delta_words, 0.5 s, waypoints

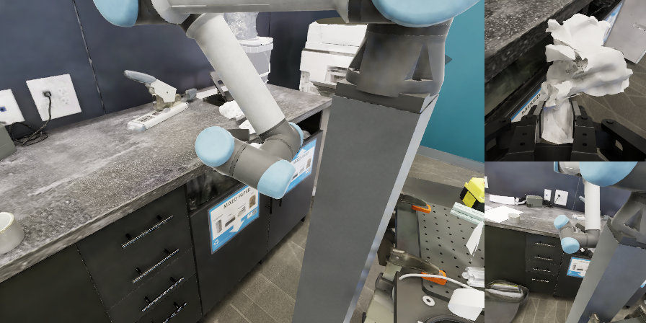R -6 429 651, 17 68 72, 98 -9 -15, 25. Camera 422, 0 52 85, 100 0 0

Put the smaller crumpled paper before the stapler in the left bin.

R left 37 down 109 away 45 tipaway 8 ccw 13 tipleft 8 close 25
